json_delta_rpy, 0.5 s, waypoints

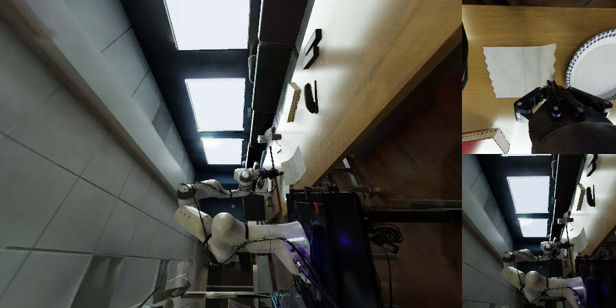R 344 374 83, 1 0 -100, -37 93 -1, 9. Camera 184 -760 414, 27 96 3, 0 3 -100

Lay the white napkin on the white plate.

{"arm": {"position": {"x": -79.3, "y": 187.0, "z": 0.3}, "rotation": {"roll": 0.1, "pitch": 0.4, "yaw": -4.7}, "grip": 0.00}}
